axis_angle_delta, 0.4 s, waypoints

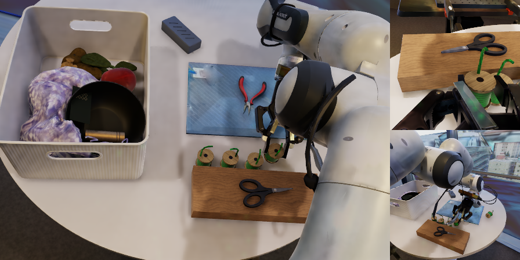R 472 -84 56, -88 19 -44, 18 98 7, 38. Camera -26 190 847, 56 -9 -83, 3 -99 13

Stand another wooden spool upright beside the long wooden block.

position: -0.5 -1.5 -0.8; rotation: -0.94 0.20 0.28 4.4; gripper: 0.0
